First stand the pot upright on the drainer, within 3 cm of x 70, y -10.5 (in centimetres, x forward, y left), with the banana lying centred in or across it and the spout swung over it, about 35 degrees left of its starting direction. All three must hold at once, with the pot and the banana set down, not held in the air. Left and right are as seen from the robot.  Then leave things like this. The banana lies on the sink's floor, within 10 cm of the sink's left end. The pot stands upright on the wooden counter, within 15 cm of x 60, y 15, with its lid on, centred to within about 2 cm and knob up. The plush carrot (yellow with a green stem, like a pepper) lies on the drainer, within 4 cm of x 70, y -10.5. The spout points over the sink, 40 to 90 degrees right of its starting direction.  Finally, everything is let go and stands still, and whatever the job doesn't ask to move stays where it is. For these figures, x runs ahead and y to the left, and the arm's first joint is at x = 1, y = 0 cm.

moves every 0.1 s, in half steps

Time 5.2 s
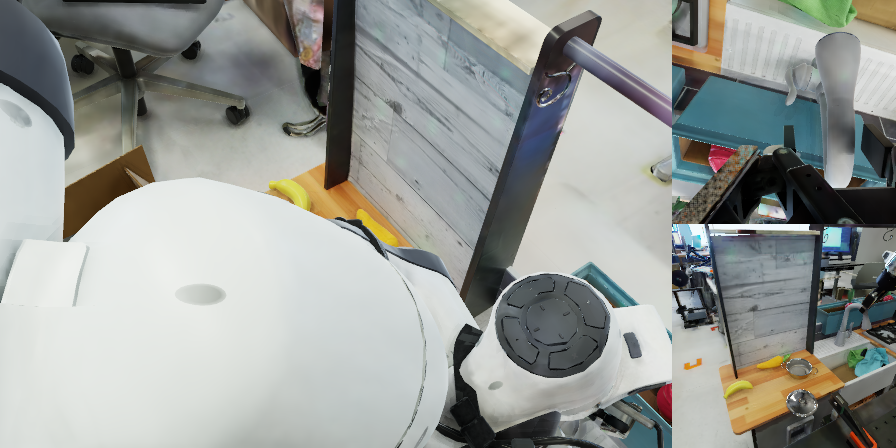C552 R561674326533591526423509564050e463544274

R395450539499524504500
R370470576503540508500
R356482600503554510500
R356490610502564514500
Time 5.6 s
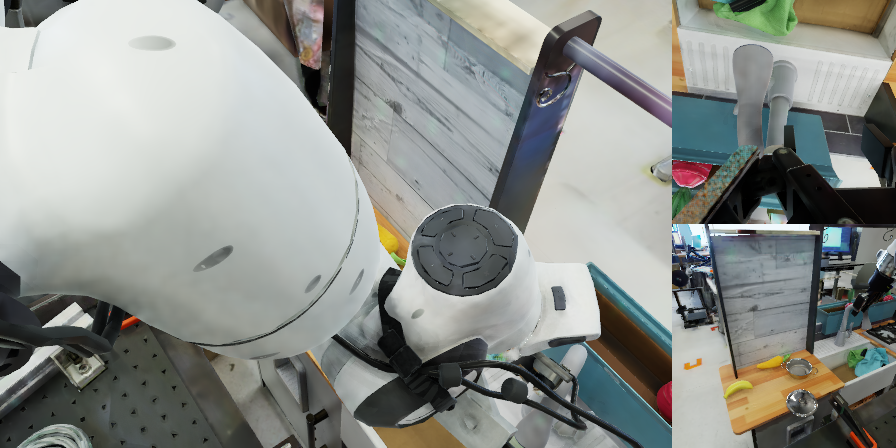C552 R547673336531592523431505572050e458535286

R393480579501554508500
R404478577501558508500
R438474537502546502500
R433488545501554506500
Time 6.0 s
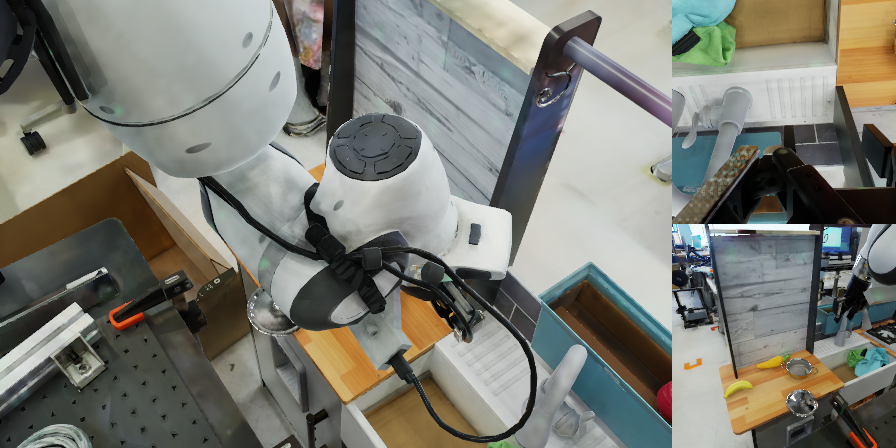C552 R531674353529595514452501588050e450530311

R447488531501546504500
R429498558501558508500
R413506586501570508500
R397516612499582508500
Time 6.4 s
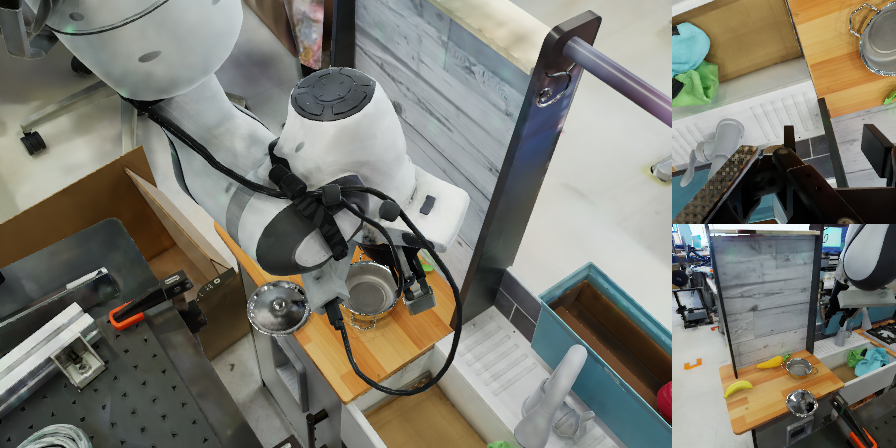C552 R521676363527596506476500597050e441529326

R392526632500586502500
R399536639500588498500
R417544639501588490500
R431550638502586484500
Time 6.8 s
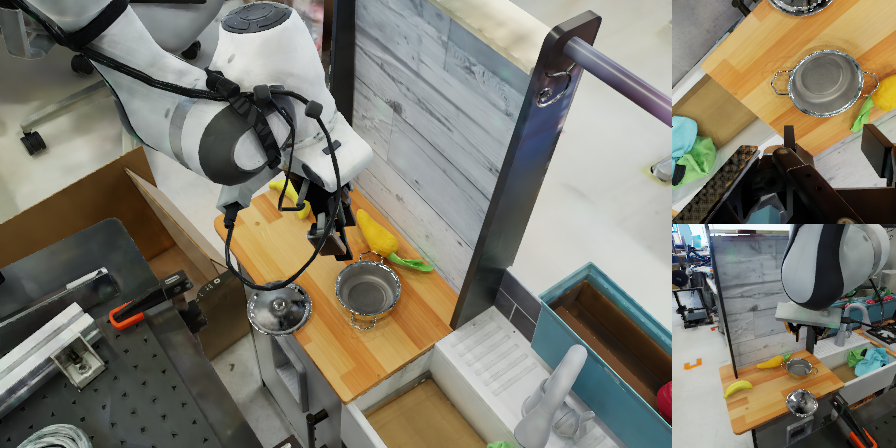C552 R501682386525597495516501599050e422535347

R443554639503584476500
R449556644506580471500
R452560649509576469500
R453562653511572467500
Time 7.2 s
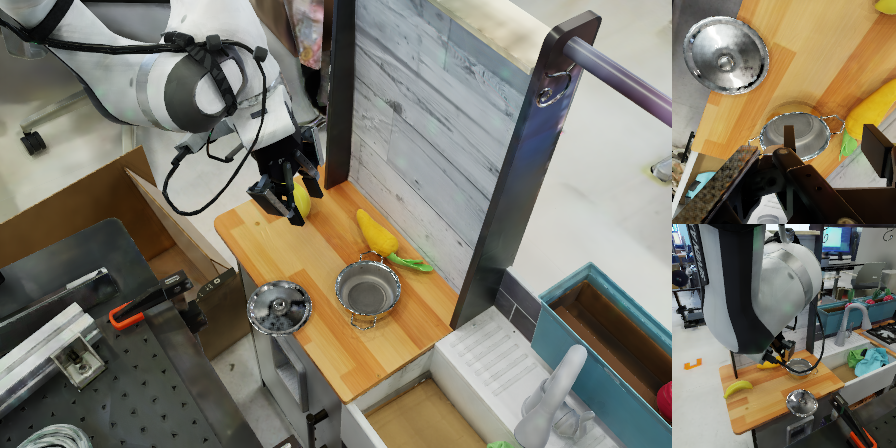C552 R487690406531594485551497586050e404549363

R459566658513564468500
R462568660515560470500
R472570652514550474500
R479570642513542480500
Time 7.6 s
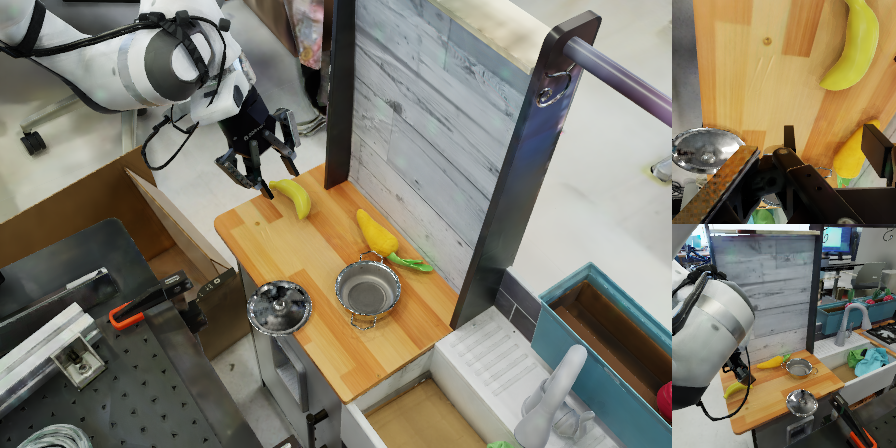C552 R477701427537590480571486569050e393568370

R496560613510532485500
R508550586509524491500
R516530559507516495500
R519514539507512497500
